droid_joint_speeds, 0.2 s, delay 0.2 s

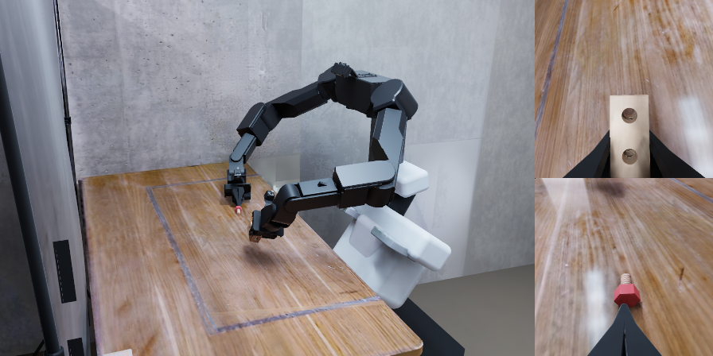R joints -55 35 93 -69 -50 30 -8, 465 -69 12, 22 86 -46, 97 -25 -1, 0. L joints 49 -44 -50 63 -12 -63 26, 509 268 66, 23 -71 -67, -93 3 -36, 29. Camera 978 1694 798, -31 -89 -34, -94 33 0

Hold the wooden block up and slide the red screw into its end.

[-0.01, 0.00, 0.03, -0.01, -0.01, -0.01, -0.01, 1.00, 0.00, 0.00, 0.00, 0.00, 0.00, 0.00, 0.00, 1.00]
